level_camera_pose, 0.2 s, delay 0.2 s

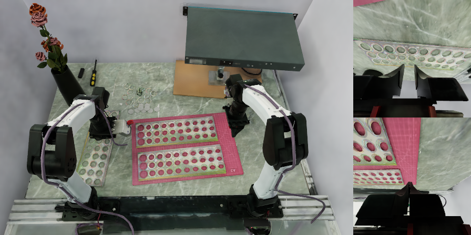R 246 865 454, 1 100 -2, 99 -1 11, 0. L -308 900 456, 3 100 3, 0 3 -100, 28. Camera 949, 1 85 52, 100 -1 0
R562716364501600498599499511000 L423725364503600503500503400028

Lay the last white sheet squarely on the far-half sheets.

R562715364501600499599499511000 L421726358499600498493498400028
